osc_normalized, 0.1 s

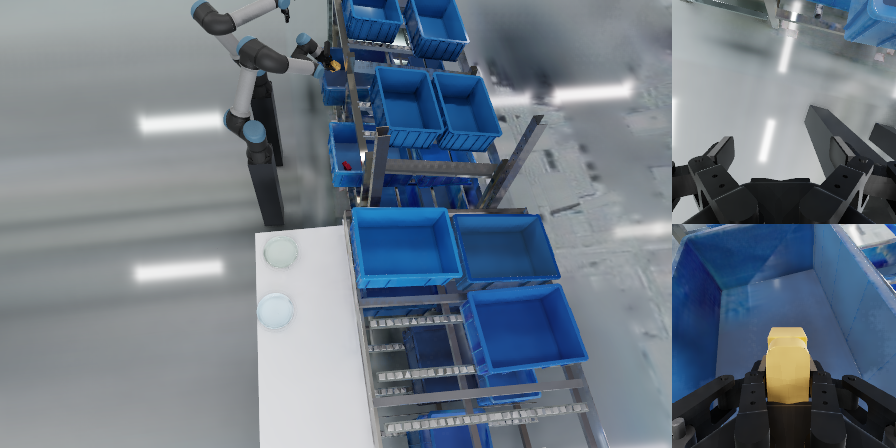R 462 267 162, 61 5 -79, -9 -99 -13, 29. L 188 552 302, 0 0 -100, 26 -96 0, 85. Camera 318 -1898 2244, 4 46 -89, 100 -7 0

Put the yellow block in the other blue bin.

[0.000, 0.002, 0.001, 0.000, 0.000, 0.000, -0.62, 0.000, 0.000, 0.000, 0.000, 0.000, 0.000, -1.00]
